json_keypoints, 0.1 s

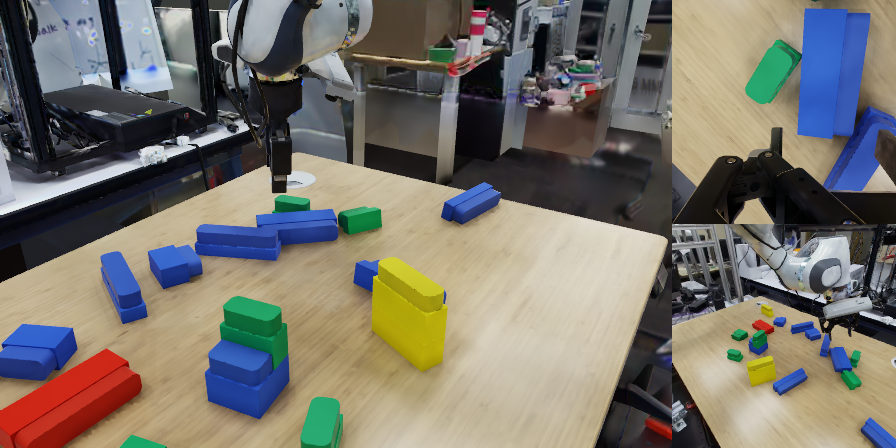R 689 -58 111, 17 -11 -98, -81 55 -20, 69. Camera 44 475 432, 63 -64 -44, -72 -70 0
{"arm": {"points": [669.0, -44.9, 229.0, 725.4, -82.5, 120.4, 652.8, -33.6, 102.5]}}

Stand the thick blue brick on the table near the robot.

{"arm": {"points": [662.5, -53.5, 203.9, 718.3, -92.1, 95.3, 646.4, -41.9, 77.4]}}
